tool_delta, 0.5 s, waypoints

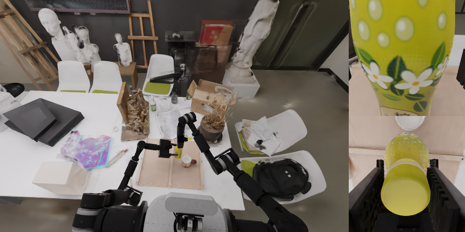R 66 1065 593, 0 100 -1, 0 -1 -100, 30. L 45 1165 591, 96 27 1, 1 0 -100, 79. Camera 1410, 2 78 63, 100 -3 0

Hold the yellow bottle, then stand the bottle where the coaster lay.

R500501500500500500470 L502500511500499500443
